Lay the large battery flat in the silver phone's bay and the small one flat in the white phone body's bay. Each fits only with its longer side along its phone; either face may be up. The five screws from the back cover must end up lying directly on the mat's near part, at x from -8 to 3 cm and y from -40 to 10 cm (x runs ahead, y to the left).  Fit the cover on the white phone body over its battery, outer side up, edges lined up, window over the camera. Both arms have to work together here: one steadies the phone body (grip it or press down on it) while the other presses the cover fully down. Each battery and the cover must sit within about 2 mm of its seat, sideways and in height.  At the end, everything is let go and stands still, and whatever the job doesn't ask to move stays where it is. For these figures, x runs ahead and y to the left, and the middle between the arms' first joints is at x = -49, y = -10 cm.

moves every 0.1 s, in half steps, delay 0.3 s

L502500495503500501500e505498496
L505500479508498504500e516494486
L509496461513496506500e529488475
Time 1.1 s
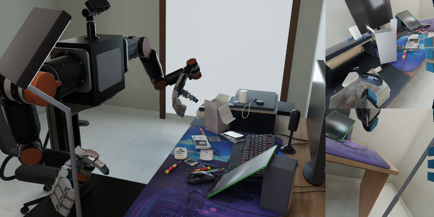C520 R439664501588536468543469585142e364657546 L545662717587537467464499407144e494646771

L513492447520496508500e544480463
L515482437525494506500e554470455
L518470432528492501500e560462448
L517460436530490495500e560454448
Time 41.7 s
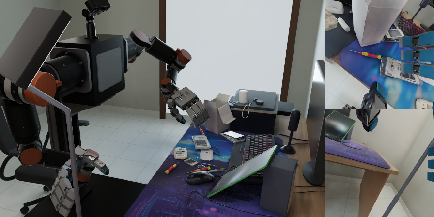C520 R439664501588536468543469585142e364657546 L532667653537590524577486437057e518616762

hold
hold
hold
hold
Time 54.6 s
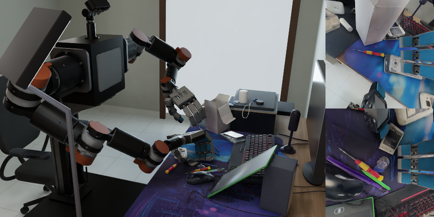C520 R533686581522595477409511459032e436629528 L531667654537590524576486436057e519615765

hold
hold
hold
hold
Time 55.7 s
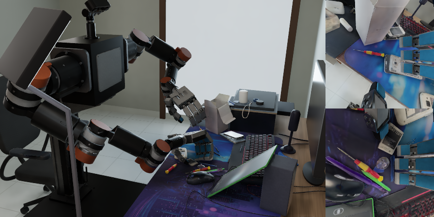C520 R533687581520595476409509459030e437628530 L531667654537590524576486436057e519615765

R500488500
R499482498
R497490499e498498477
R501496497
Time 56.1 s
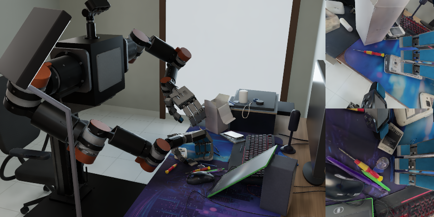C520 R533686581520595476409509459030e437627528 L531667654537590524576486436057e519615765

hold
hold
hold
R493494509500510500500
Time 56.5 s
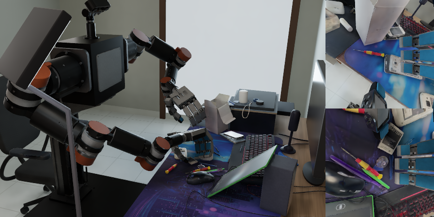C520 R533684581520595476409509459030e437627524 L531667654537590524576486436057e519615765

R488490519500520500500
R486484520503522501500
R484492521503522501500
R485500523502524499500
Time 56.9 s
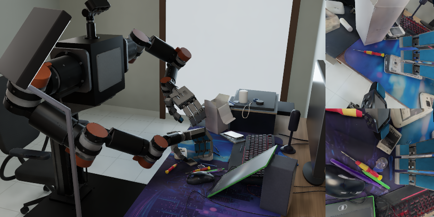C520 R532683583519595473406509466027e434630521 L531667654537590524576486436057e519615765

R482502526503524501500
R482500526503522501500
R485500523501520502500
R485502523503518501500
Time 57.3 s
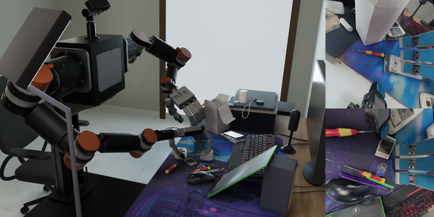C520 R529682587513595471402509484028e426639523 L531667654537590524576486436057e519615765

R488500519502516499500
R488502519503514501500e479514537
R489502517501514502500e486508526
R492504507496512499500
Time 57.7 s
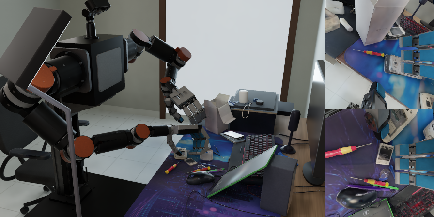C520 R526682590509594469400509498028e418646534 L531667654537590524576486436057e519615765

R492500513500510500500
R494502513503510501500
R493502511503508501500
R494502506498506501500
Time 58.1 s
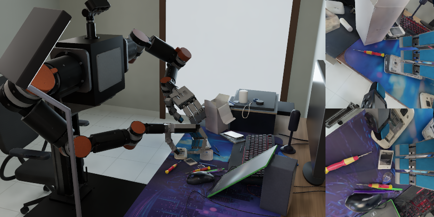C520 R524682593506594468401509508028e415648541 L531667654537590524576486436057e519615765

R496502506498506501500
R496500506500506500500
R496500506499506498500
R496502506500506500500
